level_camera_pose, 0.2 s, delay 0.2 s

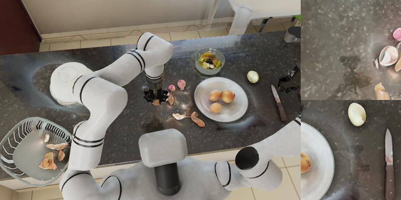R 488 720 478, 1 100 0, 100 -1 1, 20. L 23 787 472, 4 100 9, 100 -4 -1, 24. Camera 883, 0 85 52, 100 0 0
R622680370501600500600499501020 L506697368504600509600496499024

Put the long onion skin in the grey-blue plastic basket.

L489696365504600509600496500000
